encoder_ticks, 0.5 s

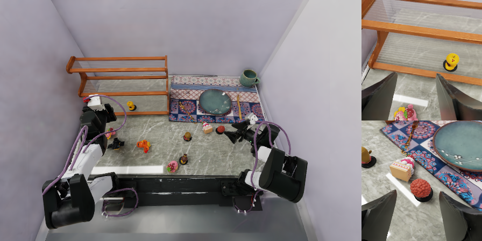R joints -28 75 14 34 -69 -22, 282 -280 102, 70 69 -16, 70 -72 -5, 68. L joints 10 62 25 28 0 0, 352 369 186, 97 17 -15, 17 -98 0, 62. Camera -122 8 859, 52 -2 -86, -2 -100 2
1732,2898,2210,2429,1260,1796,68,2165,2755,2328,2369,2052,2052,62

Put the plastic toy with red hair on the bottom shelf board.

1735,2946,2259,2334,1220,1665,67,2170,2754,2331,2358,2059,2047,63
